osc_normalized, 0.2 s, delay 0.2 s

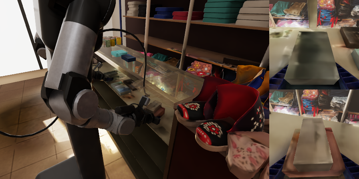R 298 -186 27, 89 29 -34, 31 -95 0, 96. L 319 399 27, 94 1 -34, 2 -100 0, 86. Camera -163 -675 553, 50 72 -49, 82 -57 0

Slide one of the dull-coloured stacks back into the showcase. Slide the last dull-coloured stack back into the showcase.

[0.000, -0.011, -0.003, 0.002, 0.002, -0.003, -0.06, 0.000, -0.019, -0.003, 0.000, 0.000, 0.000, 0.12]
